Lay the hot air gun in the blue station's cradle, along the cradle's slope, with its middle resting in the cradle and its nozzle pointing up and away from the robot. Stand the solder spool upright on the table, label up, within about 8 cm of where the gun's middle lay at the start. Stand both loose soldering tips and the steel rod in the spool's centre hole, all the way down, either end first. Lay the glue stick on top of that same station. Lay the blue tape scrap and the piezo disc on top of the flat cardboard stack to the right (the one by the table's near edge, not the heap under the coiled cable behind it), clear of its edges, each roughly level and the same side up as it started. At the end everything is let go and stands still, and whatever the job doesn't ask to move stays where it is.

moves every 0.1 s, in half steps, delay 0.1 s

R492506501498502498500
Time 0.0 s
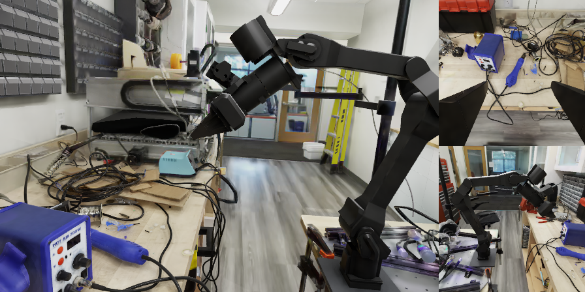C512 R490526393423564504505499600086

R474524500495506494500
R450548501491512489500
R428572499484518483500
R415594498482522480500
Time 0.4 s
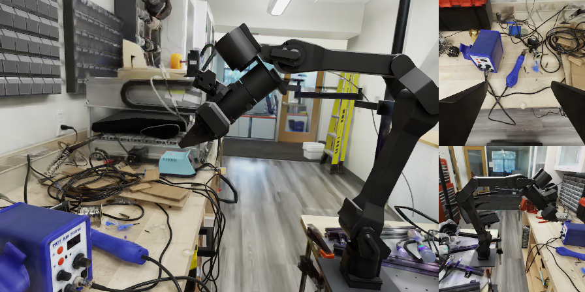C512 R482535393428569506512504599086

R411616494484526477500
R415628494486528477500
R425638491486528479500
R439634490488526481500
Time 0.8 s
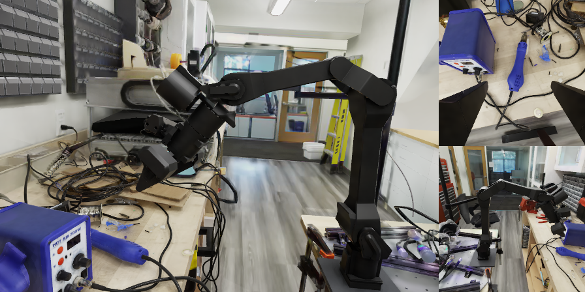C512 R465561391442581511531510594086

R455620490492522483500
R471594491495518486500
R483558493497510494500
R492522497
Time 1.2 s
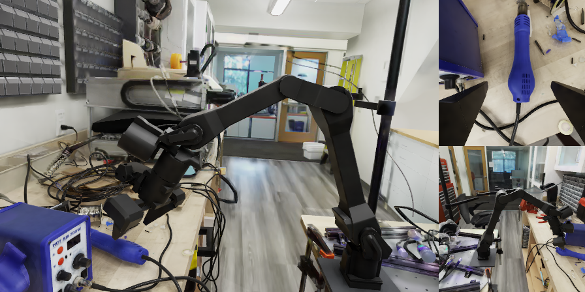C512 R459580390451586514543510590086

hold
hold
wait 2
R500508502
R500518504
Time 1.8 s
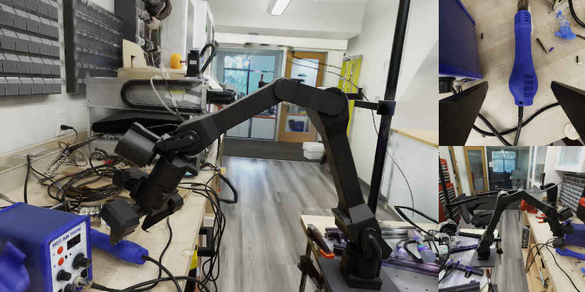C512 R459581390451586515544510589086

R500524504
R500524504500502498500
R498522502
R500522500
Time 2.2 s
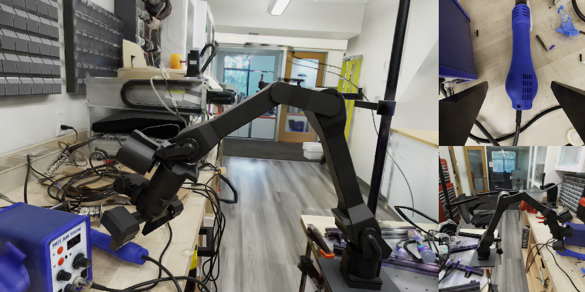C512 R459586390452586515545509589086

R498520502
R500520500
R500520500
R502518500
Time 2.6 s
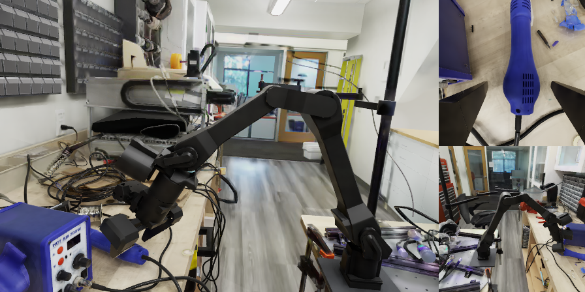C512 R458590391452586515545510589086

R502520500
R502520500
R500510500500500500460
R500504500500500500460
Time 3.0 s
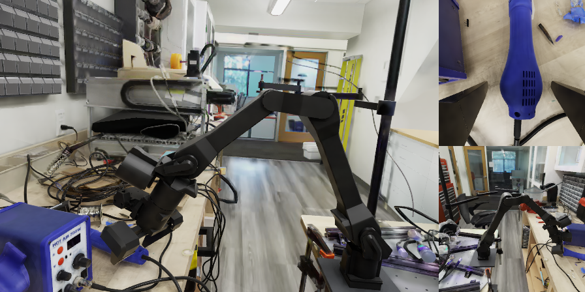C512 R459593391452586515545510589072

R500500500500500500460
R500500500500500500460
R500500500500500500460
R500500500500500500460
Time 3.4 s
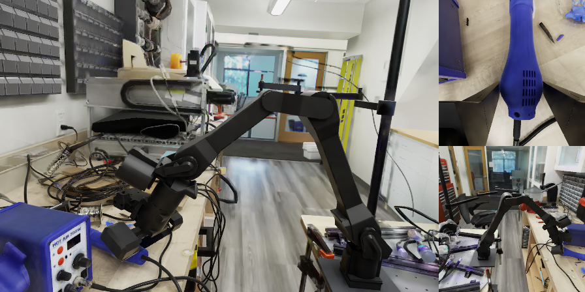C512 R459593391452586515545510589052

R500500500500500500460
R500472498
R499446494
R498412482499496510490
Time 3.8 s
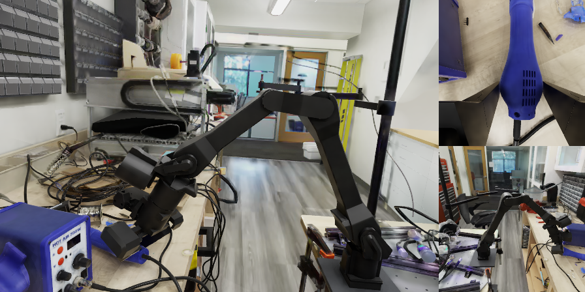C512 R459589390454587515545509589052

R495390472500490520490
R496388458500488522490
R497392448500488522490
R498398436500488522490
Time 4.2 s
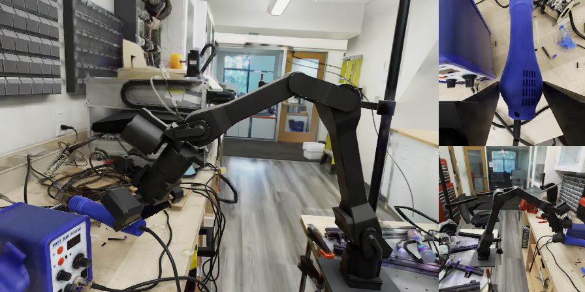C512 R458571384443581512538514591052

R498402430500488522490
R499408424500490522490
R499412418500488522490
R498416414500490522490
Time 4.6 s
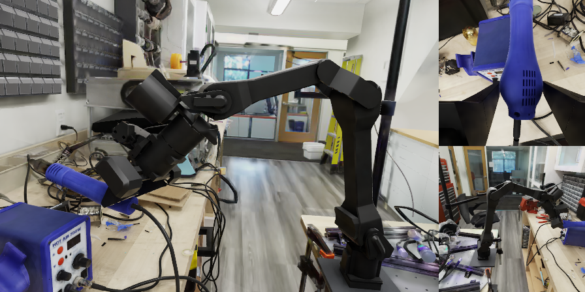C512 R458553370431572507528518594052

R498420412500488522490
R498424410500490522490
R499428406500488522490
R499456446499494514490
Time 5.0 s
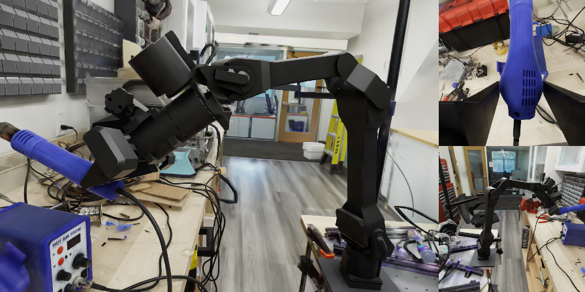C512 R457539352421561501518521596052

R500484482499498506490
R498496504
R500496500
R502494498
